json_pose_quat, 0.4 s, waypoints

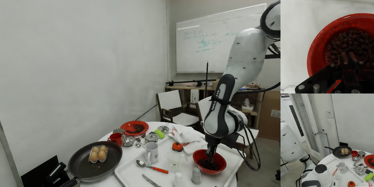R 463 -174 53, 0 1 -100, 23 97 1, 8. Camera 422 545 606, 53 -81 -24, -84 -54 -6
{"arm": {"position": [0.463, -0.174, 0.053], "rotation": [0.001, 0.114, 0.993, 0.005], "gripper": 0.008}}

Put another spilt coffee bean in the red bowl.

{"arm": {"position": [0.462, -0.173, 0.049], "rotation": [0.003, 0.120, 0.993, 0.002], "gripper": 0.000}}
